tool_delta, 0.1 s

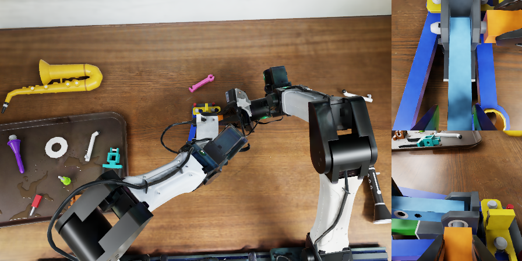R 68 839 359, -93 35 -7, -6 4 100, 22. L 28 835 280, -1 84 55, 100 -3 6, 28. Camera 890, 0 93 36, 100 0 0

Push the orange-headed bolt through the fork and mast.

R501498503501500500487 L502501499499501500499
